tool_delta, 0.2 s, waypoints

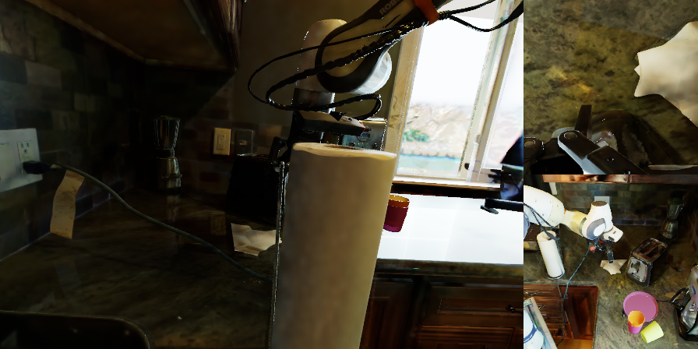R 94 140 601, -7 99 11, -97 -4 -26, 88. Camera 302, 2 20 98, 100 -8 0

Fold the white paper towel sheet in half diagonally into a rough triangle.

R499503501499499500501
